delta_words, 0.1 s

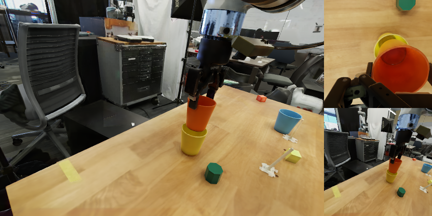R 126 182 389, -2 100 -3, -73 -3 -68, 78. Camera 351, 5 47 88, 100 -10 0

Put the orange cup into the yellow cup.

R up 9 tipaway 2 cw 1 tipright 1 close 40
